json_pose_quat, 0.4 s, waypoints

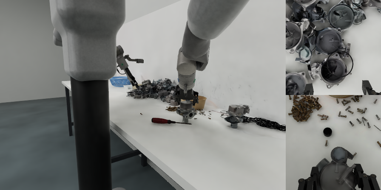R 367 -105 86, 52 50 -69, 70 -72 1, 54. L 396 419 94, 49 -7 -87, -16 -99 0, 72. Camera -156 -636 259, 49 85 -19, 86 -50 0
{"right": {"position": [0.367, -0.105, 0.086], "rotation": [0.146, -0.851, -0.348, -0.366], "gripper": 0.054}, "left": {"position": [0.396, 0.419, 0.094], "rotation": [0.019, 0.963, -0.076, 0.258], "gripper": 0.072}}

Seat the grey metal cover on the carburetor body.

{"right": {"position": [0.365, -0.106, 0.085], "gripper": 0.065}}
